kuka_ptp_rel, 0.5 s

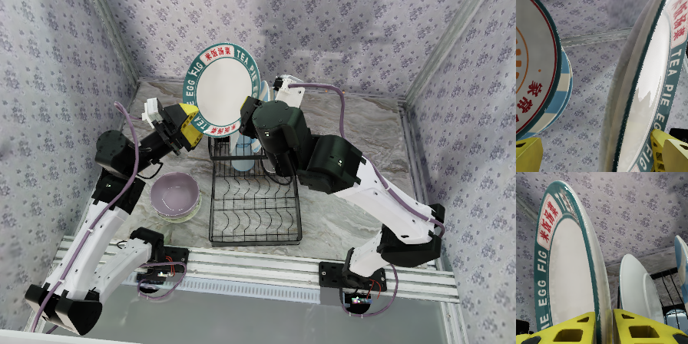R joints 73 88 116 -48 46 49, 227 19 484, 88 40 -23, 22 -80 -56, 7. L joints -15 39 45 7 36 -90, 232 150 411, 64 -75 17, -21 4 98, 67. Camera -195 -22 947, 49 3 -87, 9 -100 1

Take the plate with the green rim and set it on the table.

R: GRIP(0.0)
L: PTP_REL {A1 -0.37, A2 -0.32, A3 -0.57, A4 0.55, A5 -0.38, A6 -0.24}
L: GRIP(67.4)
